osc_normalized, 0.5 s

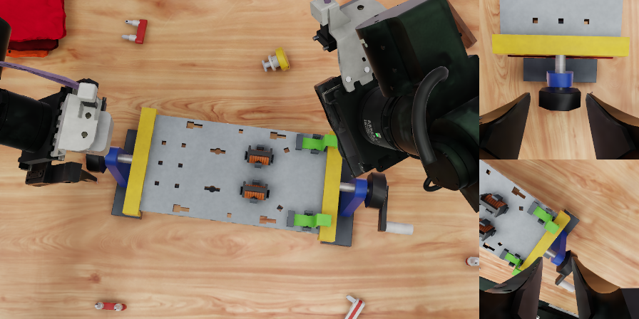R 312 -130 195, 38 23 -90, 48 -87 -2, 33. L 317 187 116, -8 -70 -71, -99 12 -1, 64. Camera 148 -1 755, 24 0 -97, 0 -100 0

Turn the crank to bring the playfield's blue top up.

[-0.127, -0.132, -0.025, 0.071, -0.041, 0.304, 0.24, 0.100, 0.121, 0.291, 0.016, 0.007, 0.133, -0.43]
